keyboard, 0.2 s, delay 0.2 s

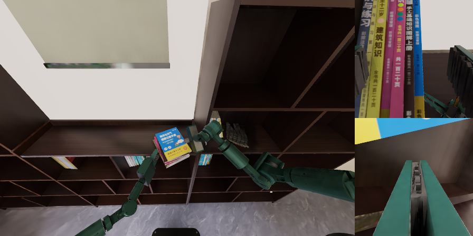R 89 648 521, -11 80 59, -29 -59 75, 0. L -127 677 422, 33 0 94, 1 -100 0, 60. Base. Camera 1117, 0 66 75, 100 -1 0

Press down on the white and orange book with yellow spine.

R> d1 f8 L> x1
